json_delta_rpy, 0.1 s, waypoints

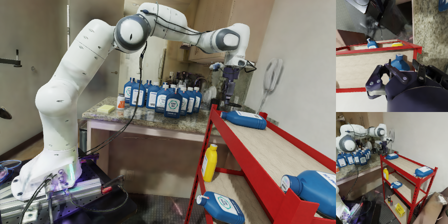R 612 -356 209, 0 -3 -100, 84 54 -1, 73. Camera -196 -661 342, 75 61 -27, 66 -74 15

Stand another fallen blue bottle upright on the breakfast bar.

{"arm": {"position": {"x": 4.8, "y": -2.4, "z": -4.8}, "rotation": {"roll": 0.8, "pitch": -0.2, "yaw": 0.8}}}
